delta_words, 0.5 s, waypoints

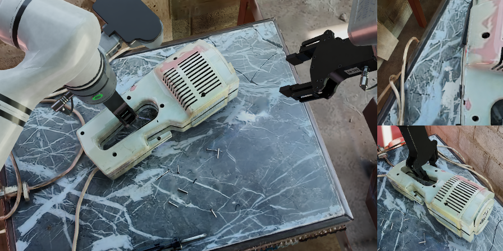R 143 638 333, -59 79 15, 24 -1 97, 45. L -104 735 324, 8 98 18, 68 7 -72, 33. Camera 790, 0 93 38, 100 0 0

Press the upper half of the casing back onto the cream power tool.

R right 0 open 1 L down 4 near 1 tipaway 0 close 18
